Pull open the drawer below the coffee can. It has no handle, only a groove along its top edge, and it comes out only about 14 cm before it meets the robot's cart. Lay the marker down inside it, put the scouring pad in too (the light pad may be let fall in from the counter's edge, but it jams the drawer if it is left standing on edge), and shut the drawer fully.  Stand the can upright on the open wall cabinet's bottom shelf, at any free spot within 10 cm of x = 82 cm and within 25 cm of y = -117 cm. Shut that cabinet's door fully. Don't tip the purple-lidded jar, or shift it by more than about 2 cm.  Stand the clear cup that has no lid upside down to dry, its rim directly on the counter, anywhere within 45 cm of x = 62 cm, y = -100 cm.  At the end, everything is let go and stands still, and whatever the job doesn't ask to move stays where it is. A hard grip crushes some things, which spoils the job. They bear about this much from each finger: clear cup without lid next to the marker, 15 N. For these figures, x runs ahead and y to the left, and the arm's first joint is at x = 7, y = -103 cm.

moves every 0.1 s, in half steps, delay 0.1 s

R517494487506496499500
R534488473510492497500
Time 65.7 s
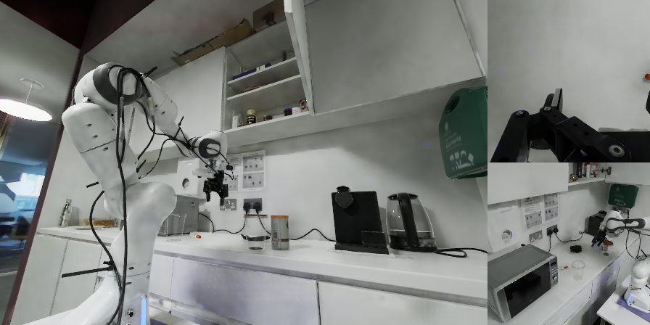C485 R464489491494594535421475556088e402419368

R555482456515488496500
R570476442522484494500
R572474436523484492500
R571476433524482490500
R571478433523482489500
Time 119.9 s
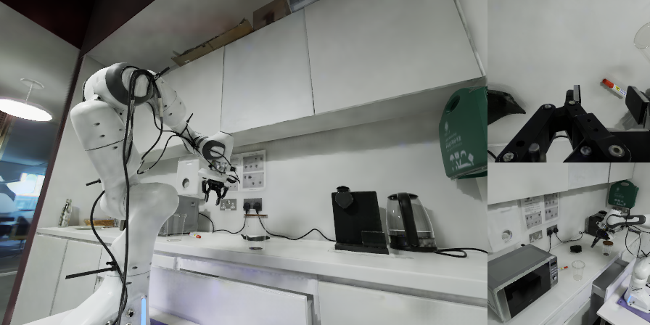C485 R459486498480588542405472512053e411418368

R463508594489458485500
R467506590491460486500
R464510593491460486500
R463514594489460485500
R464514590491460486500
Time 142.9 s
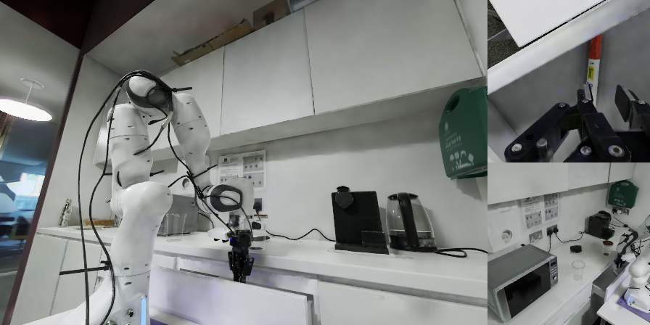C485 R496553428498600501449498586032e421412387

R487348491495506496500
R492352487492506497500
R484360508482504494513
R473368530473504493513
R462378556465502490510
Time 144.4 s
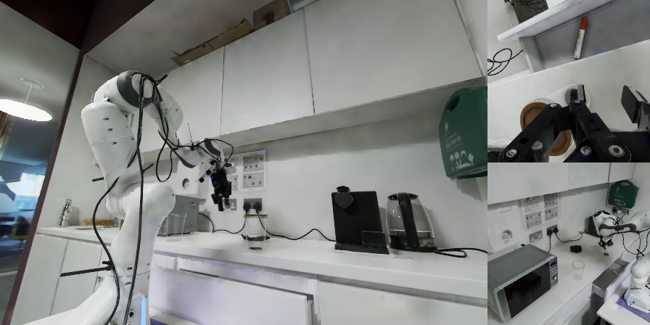C485 R479493466524591466441541570045e405413384

R518478570473498483500
R516476583473496480500
R512482568476500482500
R515488575479498482500
R520492581478498479500
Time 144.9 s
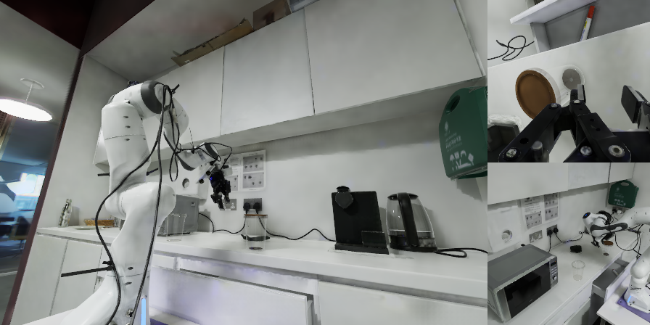C485 R478490478532586459440552561045e411410397

R522494593477496478500
R519496573481498481500
R519504579483498483500
R524508582484496481500
R526510593483494480500
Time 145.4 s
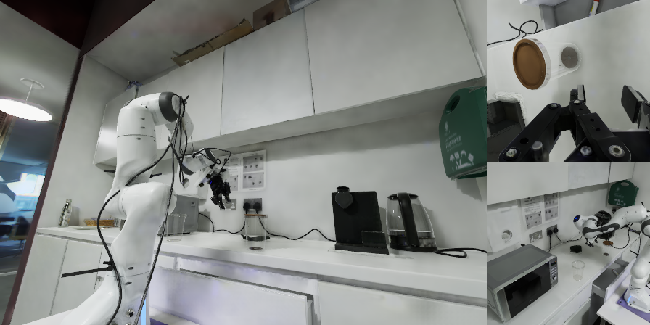C485 R478489492541580456440560553045e417410410

R523510574486498482500
R522516578486498482500
R526522583487498481500
R528524594487496481500
R525522575490498483500
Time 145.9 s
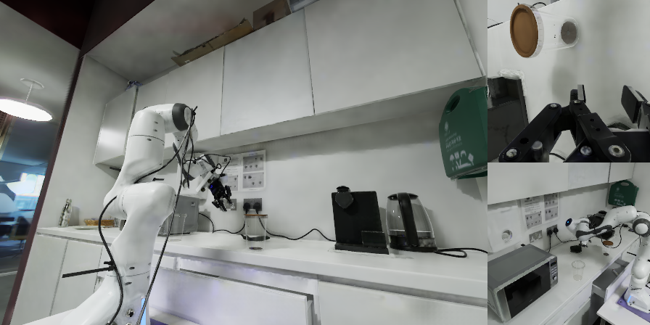C485 R480491506550574455441567545045e422412422

R525528578490498483500
R530532581490498483500
R530536591491496481500
R526530573492498484500
R526538573493500485500
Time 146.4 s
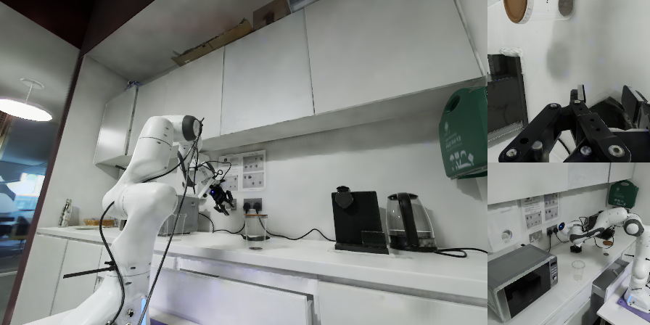C485 R483496519557570457442571538045e427417435

R531542577493498485500
R534546586495498484500
R528540570495500486500
R530546571495500486500
R533550574496500485500
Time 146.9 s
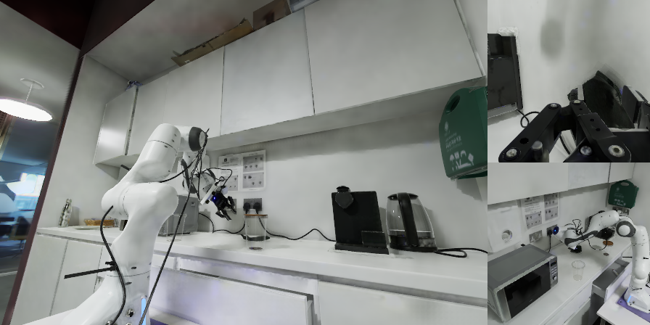C485 R485502532561567458442574534045e430423446

R535554578496498485500
R532548565498500486500
R530546561498500486500
R530542557498500486500
R529538551499500487500
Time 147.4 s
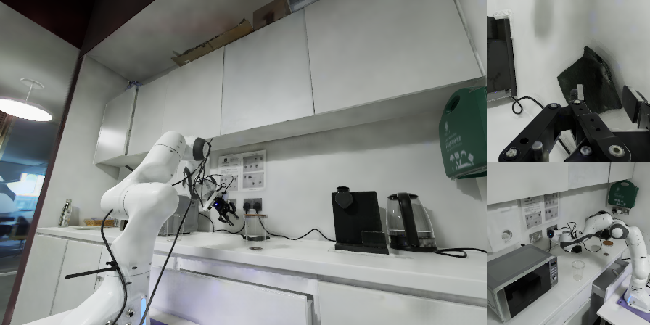C485 R488509542564565460443576531045e433430455

R529534546498500489500
R525532540498500489500
R524528535498500489500
R524526532498500489500
R523524529498500489500
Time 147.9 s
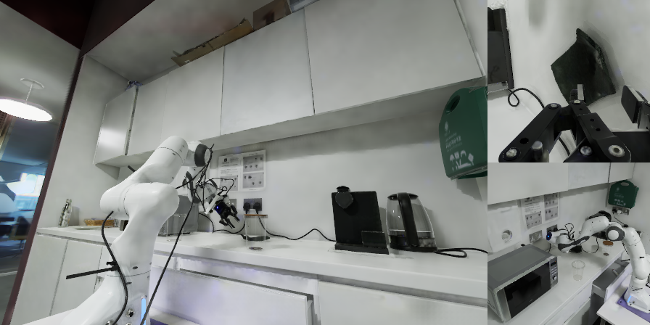C485 R490513548566564461443576531045e434435460

R523524529498500489500
R523526529497500490500
R521522523497500490500
R520520517497500490500
R519516514495500489500
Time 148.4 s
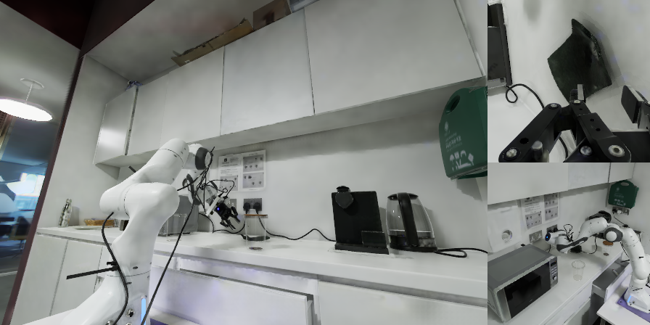C485 R490515551566564462444577531045e434437463

R519514511497500490500
R517514510497500490500
R519514509497500490500
R514514508496500492500
R509512504496502495500
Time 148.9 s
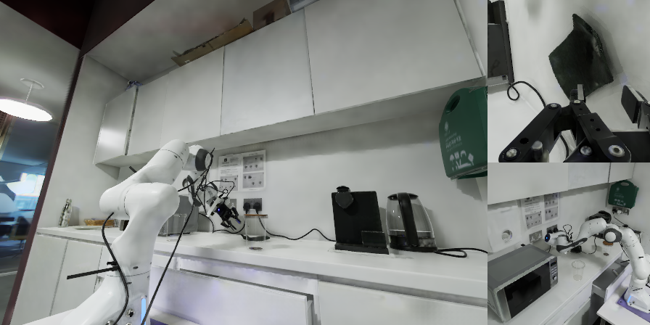C485 R492516552568562462445578530045e434439464

R503504502
hold
R498494496
R498494496
R498496496
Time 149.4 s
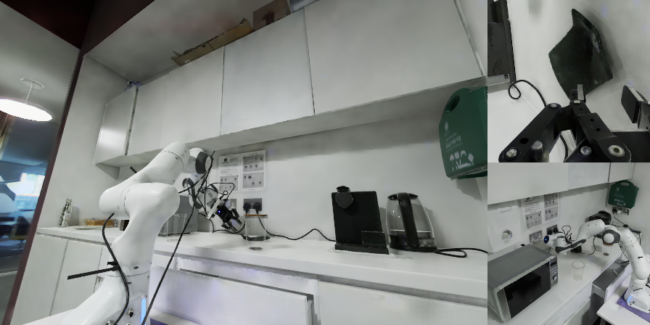C485 R493517553569560460447580529045e434441466

R498498496
R498500496
R498500496
R498500496
R498500496
R498500496
R507514490
R513526485502498501500
R525542479
R531548478
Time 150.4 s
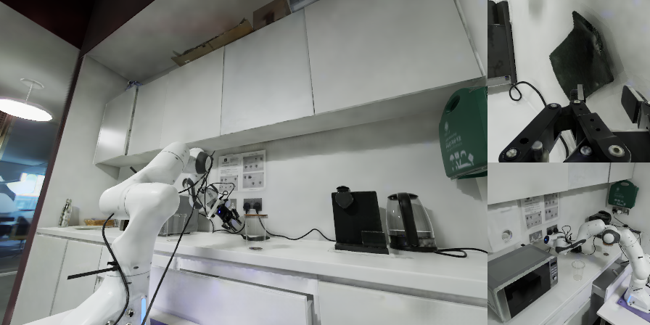C485 R493518552569560459447580529045e434441466

R534546480504496501500
R525532489504494501500
R524522490504494501500
R523516492504494501500
R523512492504494501500
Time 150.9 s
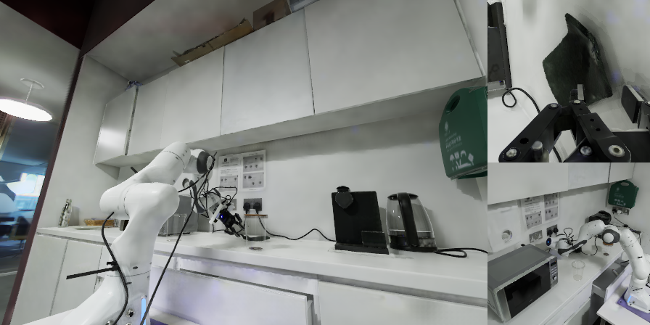C485 R498524548569560459447580528045e436441465

R522508494506494499500
R520506493506494499500
R520506493504494501500
R520508493504494501500
R522508494504496501500
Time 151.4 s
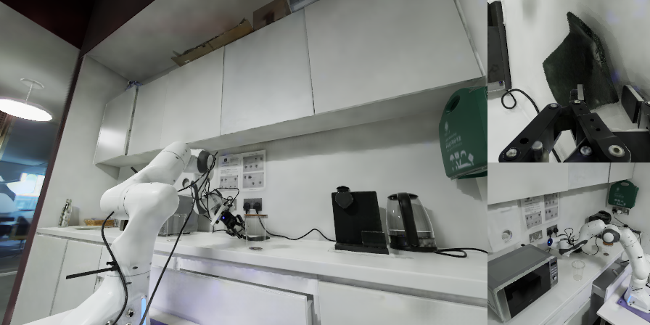C485 R500526547569560459448580528045e437441465

R518506496504494501500
R512506497504494501500
R508506499504494501460
R507506500504494501460
R507506500504494501460
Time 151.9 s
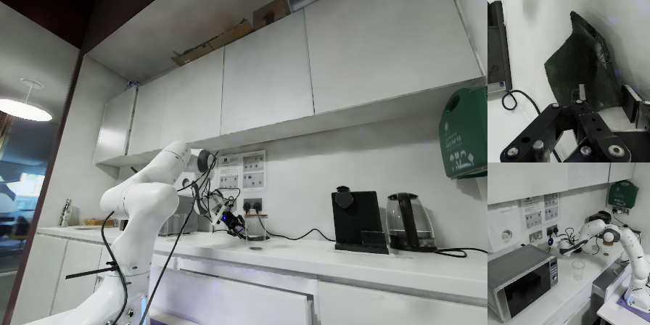C485 R502526546569559459448580528036e438440464

R507504500504494501470
R506502499504496501479
R504498498503498500489
R500504497503500502493
R498512499502500504494
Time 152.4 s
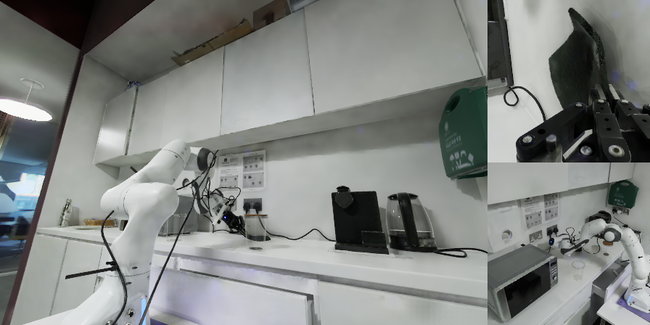C485 R503525546571559462448580528006e438439463

R497516500500502503495
R497518500
R497516500
R497516500
R497516500
R497516500
R497516500
R497516500
R497516500
R497516500
R497516500
R497516500
R497516500
R497516500
R497516500
R497516500
R497516500
R497516500
R496496502
R493476502
R489440505
R486406505
R491374491496500505495
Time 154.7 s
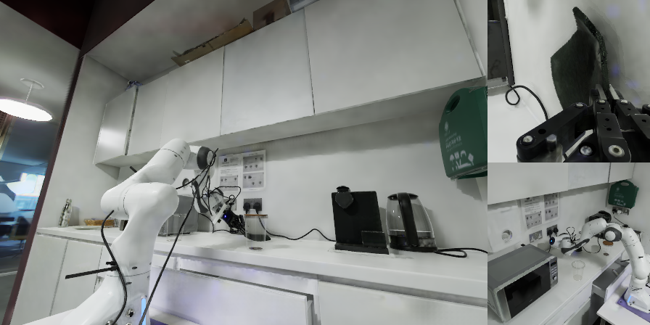C485 R504523546571560463448580529005e437437461

R498352476490498507500
R517344443481496509500
R533348418477496511500
R545358397473496513497
R551366386471494513497
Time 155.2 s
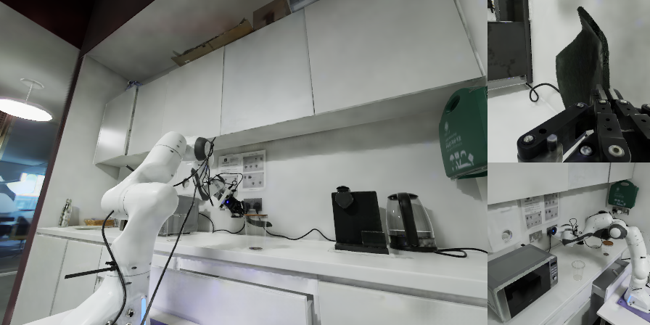C485 R507501541569561462445579526004e436429453

R547372381471492513497
R542376377472492514497
R534380372473492517497
R531382369473492520497
R527386364472490522497
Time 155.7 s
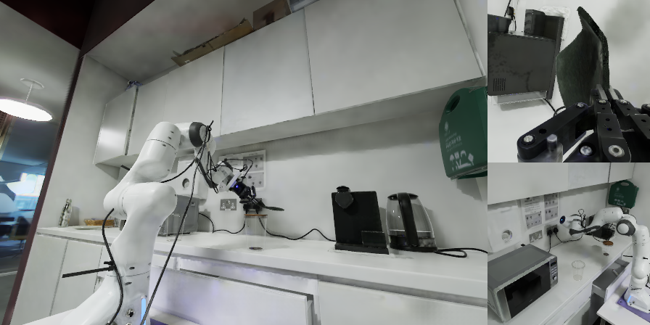C485 R520482521566561457438577514004e435420440

R524390362474490523497
R516404373476490522497
R509416385479492522497
R505426398482492521497
R499444427485494517497
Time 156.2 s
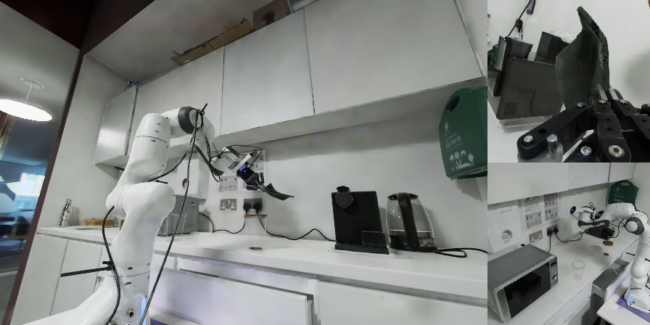C485 R527467499562563453429571503004e431414426

R499448427487492518497
R497448423487492518497
R502444412487490521497
R499448427490492517497
R498450424490490520497
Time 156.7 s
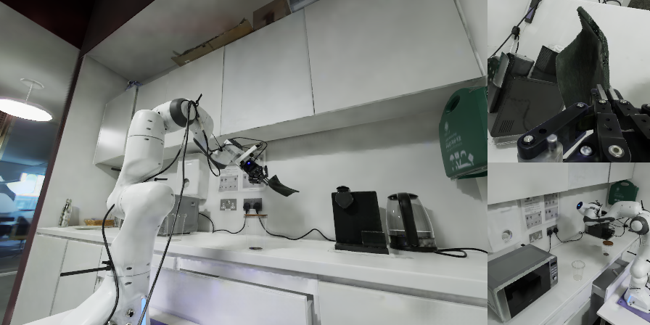C485 R530461486557566451424564497004e428411418

R496454420491488523497
R498454412491486523497
R496458430493488520497
R494460426495486521497
R494464424493484522497
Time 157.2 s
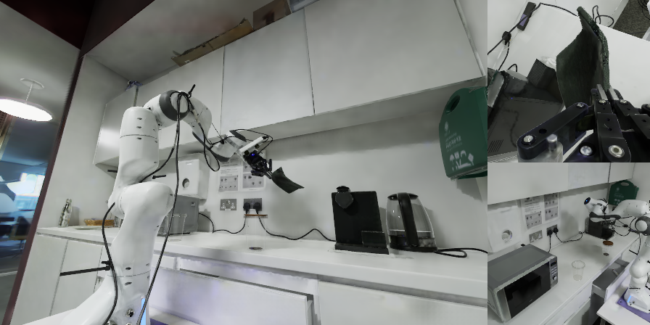C485 R532456471552569450417555492004e424410410

R495464415494482525497
R495468432496486519497
R493472428499482522497
R488478425500480524497
R486480413500478527497
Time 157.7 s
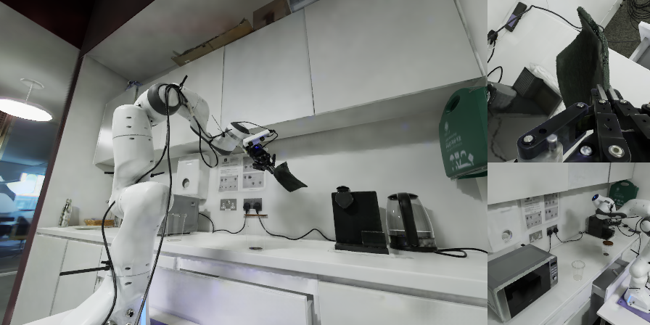C485 R532454457546574451412545486004e420410402

R489480430499480522497
R485484429502478521497
R481492427504474525497
R478496417504472528497
R483492435503478522497
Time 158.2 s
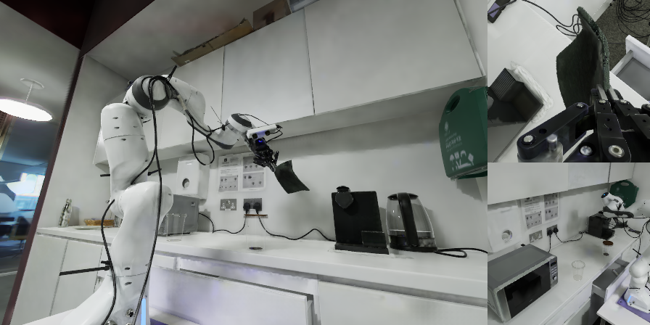C485 R531456442539581456408532478004e415410393

R480496436506474522497
R476504435508470523497
R475508432508468523497
R471516427510466524497
R467522426511462525497
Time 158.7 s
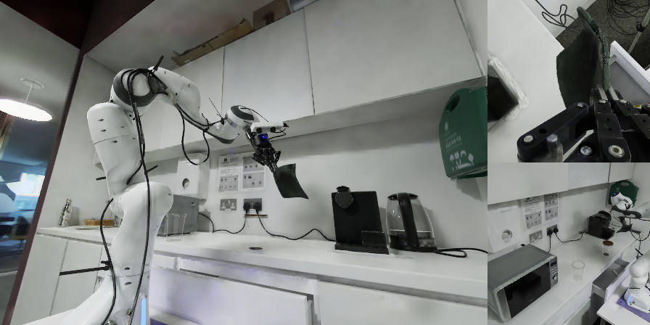C485 R529460428532588463408520467004e410413383

R470518439513464522497
R467524444515462521497
R463530446516458522497
R467524456514462518497
R465532460517460517497
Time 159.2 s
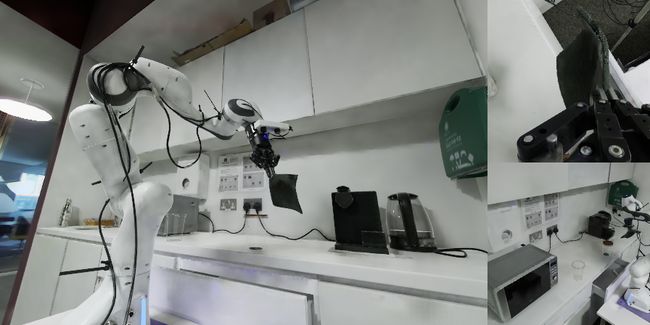C485 R523469416524594475413510452004e404418371

R461538462520456517497
R467528471518462513497
R466534472521458513497e470550433
R462540475522454511497e469558428
R470530480519460509497
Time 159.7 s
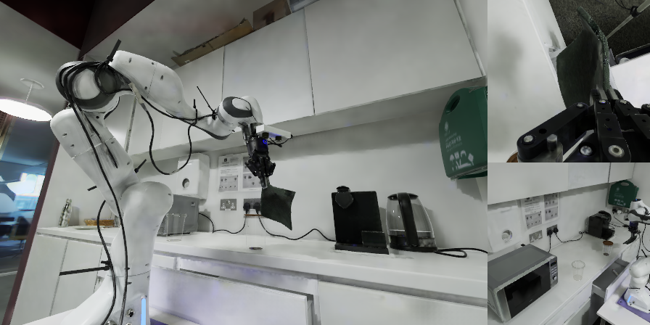C485 R517479408518598489423507437004e399425361

R467534481520460507497
R469532482521462505497
R470530483521462505497
R481514486515470503497
R485508487513474502497
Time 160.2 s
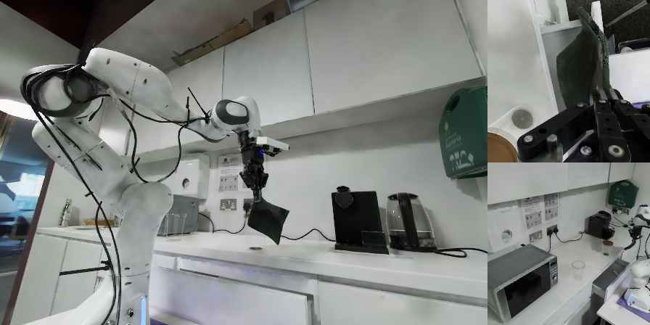C485 R511490405513599502436510424004e394433352

R489504485512476501497
R492504484510476500497
R493504482509478501497
R496500482507480500497
R498498479507482500497
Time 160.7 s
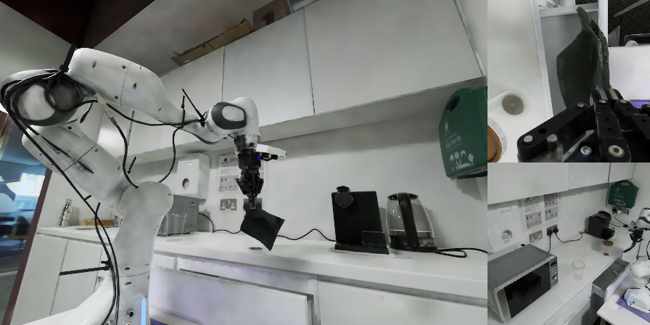C485 R507495405510599510443514419004e392438347

R498496479506482499497
R499498477506484499497
R502496477506484499497
R505490476504488498497
R507486478501490498497
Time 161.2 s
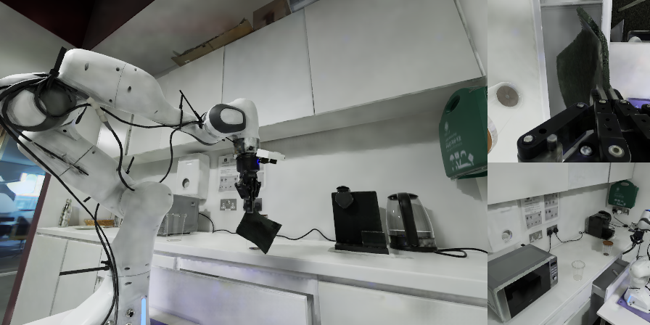C485 R505498405508599514448516416004e391441345

R509484477500492497497
R509484477500492497497
R509482477500492497497
R511484478500494497497
R510486480
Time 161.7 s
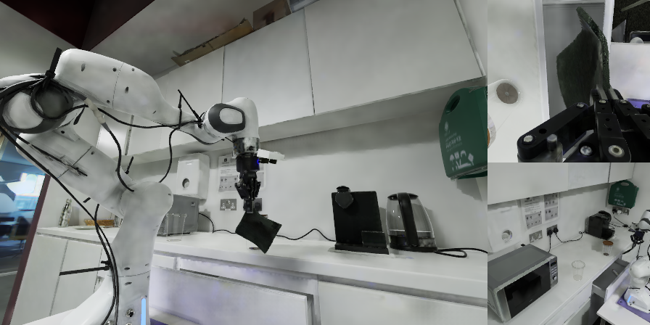C485 R505497404509598515450518415004e391442344

R505490486
R499496492
R495498496
hold
hold
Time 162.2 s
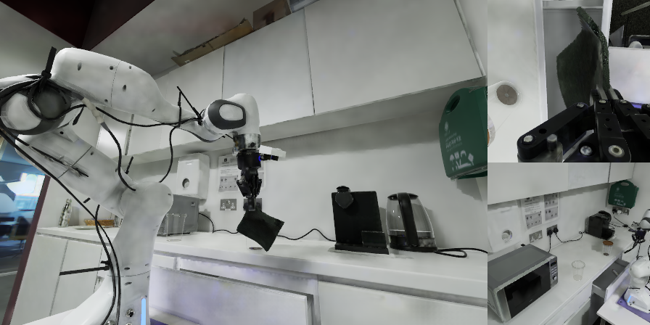C485 R506496402509598515451518415004e391443344

hold
hold
hold
hold
hold
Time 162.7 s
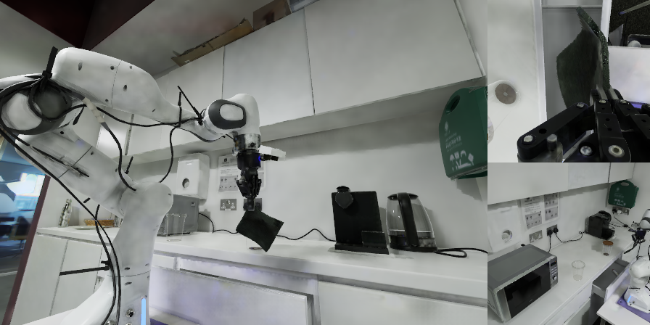C485 R506496402509598515452517414004e391443344

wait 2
R502518501
R502536501
R502566504
R501592508
R503580512
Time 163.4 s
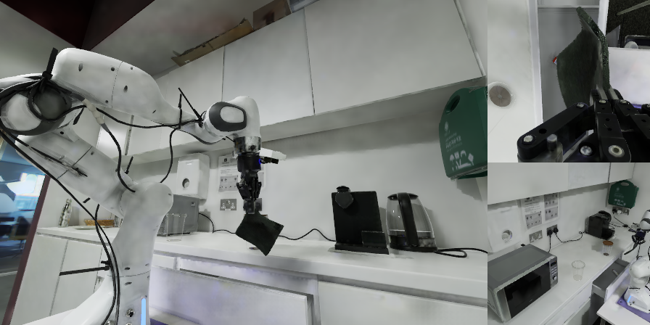C485 R506500401508599513452516414004e391443343

R505584516
R510588517
R511582515
R514588525
R518590533
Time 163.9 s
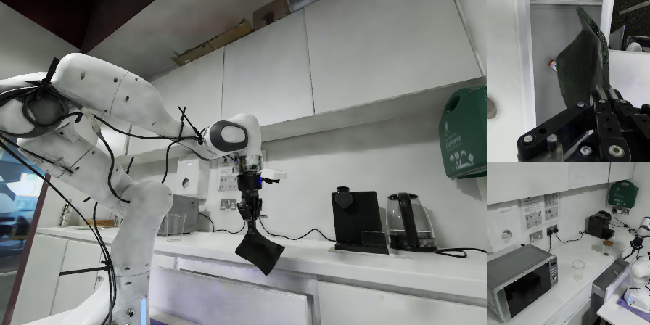C485 R507514402508599514453516413004e393443342

R518580536
R521584540
R524588542
R521576535504504498497
R521582535505506496497e562468513
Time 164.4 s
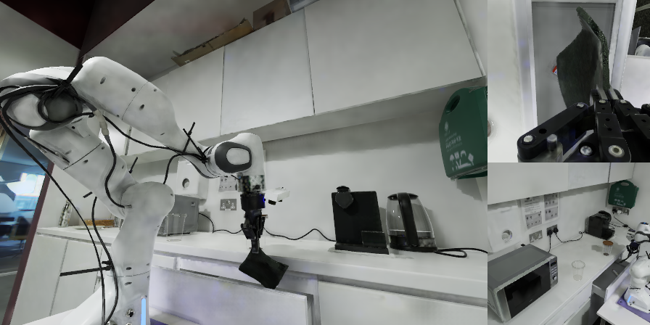C485 R510527408508599515453517413004e401439343

R521582535508506496497
R516570532508506496497
R515564533515506493497
R516556532517506490497
R516552529519506487497
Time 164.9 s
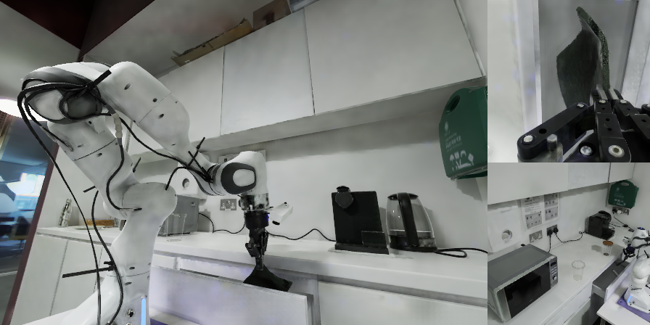C485 R513539414510598519454522414004e411435344

R510544524517506490497
R508536523519506491497
R506528522519506491497
R507524520517506490497
R507520518517506490497e509514487
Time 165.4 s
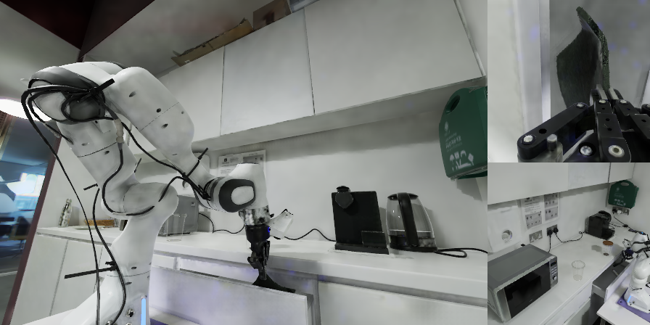C485 R516546418515595528455532416004e417436343

R505518516517506490497e508516486
R504516518517506490497
R505514521519506491497
R501508518515506493523
R499502514512506497523
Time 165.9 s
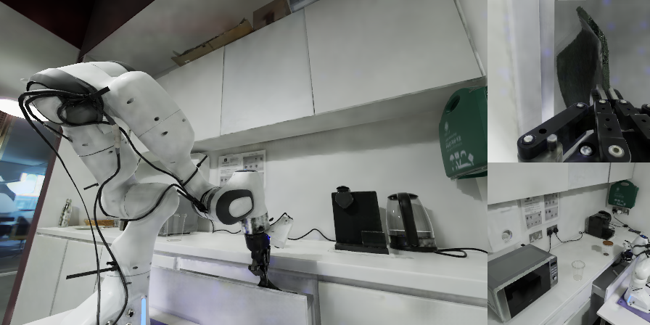C485 R517550419519592534457539419005e419438341

R499496512510506497521
R500494510510506497511
R500494510510506497500
R500494510510506497500
R499496509507506498500
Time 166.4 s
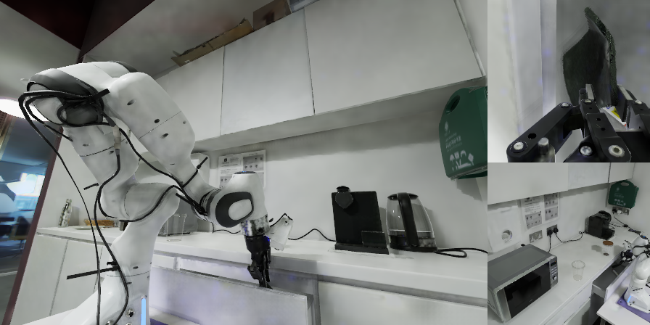C485 R517550420520591535457541420027e420438341

R498498506506504499500
Re492508494
hold
hold
hold
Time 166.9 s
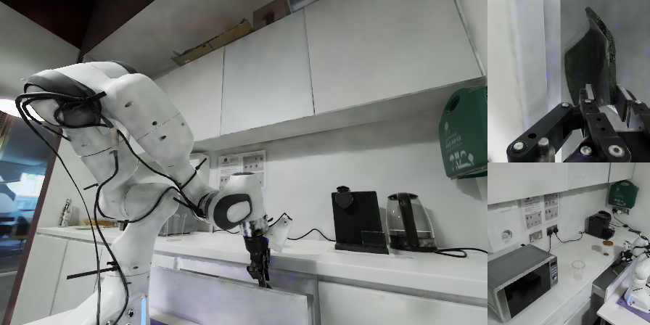C485 R517550422521590538455543422027e420439340

R499500494
R498500496
R498502496
hold
hold
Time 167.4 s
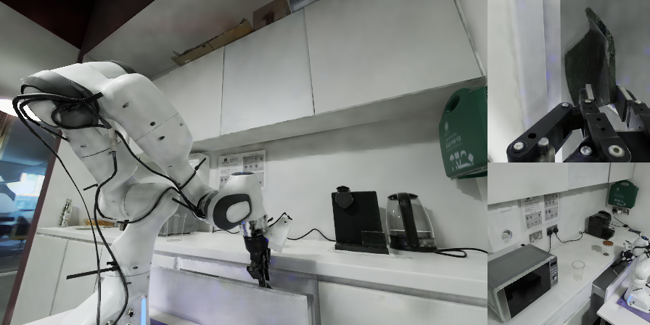C485 R517550421522590538455544422027e418439340

hold
R495484486
R492468477
R486440458
R480418446503500500500
R477418434510506503473
R476426428516512505473
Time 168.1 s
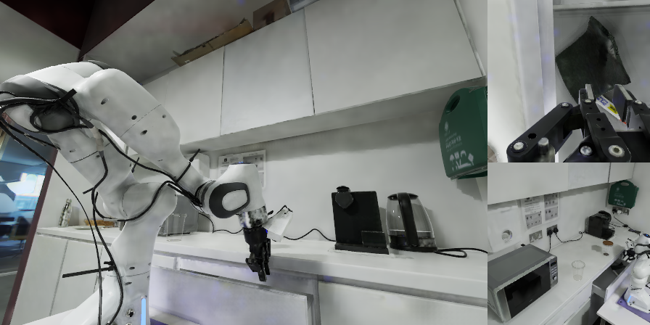C485 R516543414522591535453541422025e407442339

R476440435521516505477
R478456442524518508487e403572494
R483468453524520508500e425564495
R487478461523518509500
R492484477520512507500
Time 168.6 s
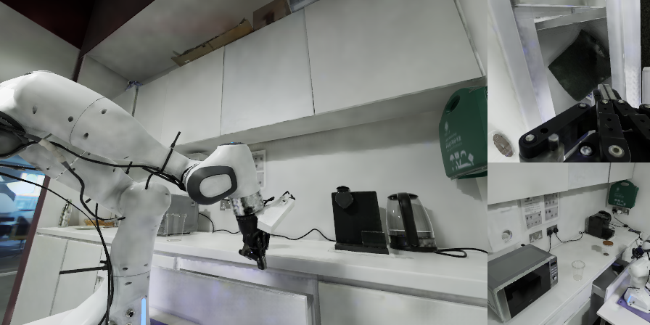C485 R513534399526588540440547435000e387453339

R494490481517510507500
R497494483514510508500
R496496482514510508500
R496496482513508509500
R496498485511508508500
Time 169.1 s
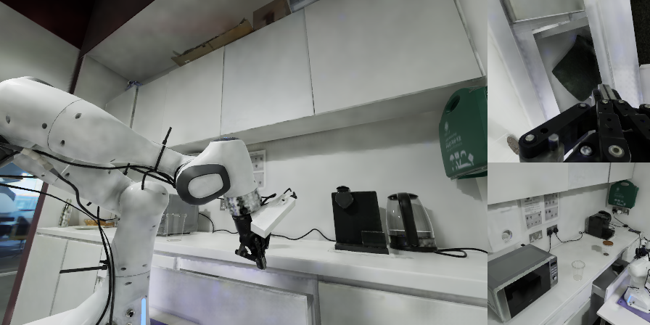C485 R513533393528585544434550444000e381457340

R498496486512508507500
R498496486512508507500e492522494
R497496488512508507500e492522494
R498496493510506507500
R498496499508502506500
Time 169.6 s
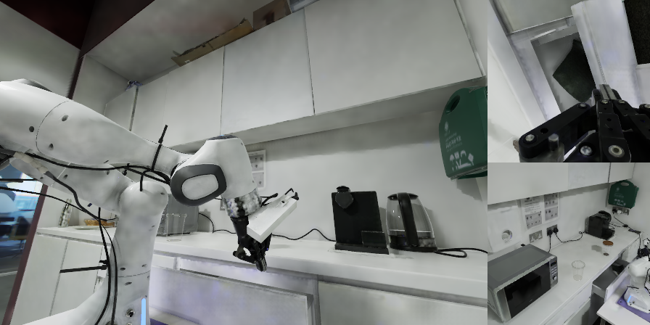C485 R512533390529584546430551450000e378459340

R498496503506500505500
R499498504506500505500
R499498504506500505500
R499498504505500506500
R499498504505500504500
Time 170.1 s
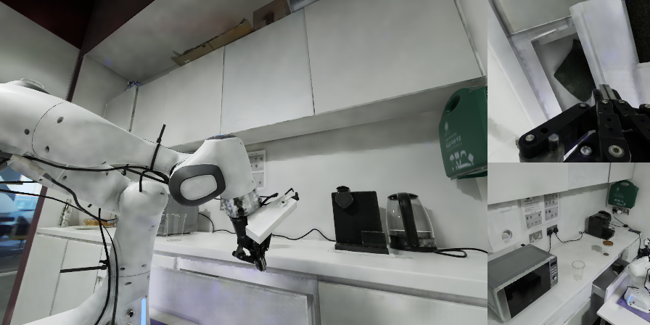C485 R512533389529584547429551451000e378460340

R502498504
R502498504
R502500504
hold
hold
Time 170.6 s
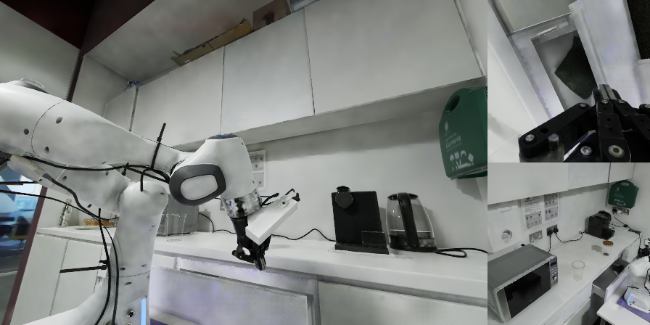C485 R512532390528583548429551452000e378460340

hold
hold
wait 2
R500518497503500500500
R501538498507500498500
R501564498510500493500
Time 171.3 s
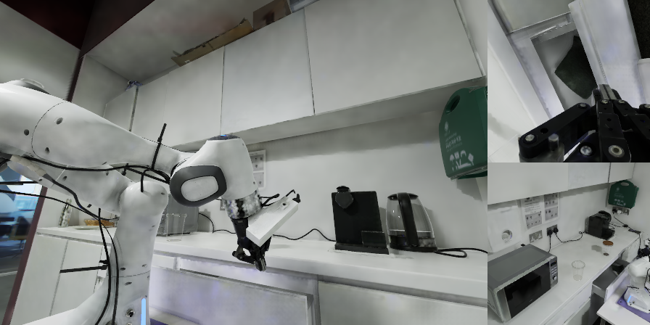C485 R512534390527583549428551453000e378461339

R507582498512498487500
R508566499511498485500
R510568500511498485500
R512570497510500483500
R514560495507500483500e503548482
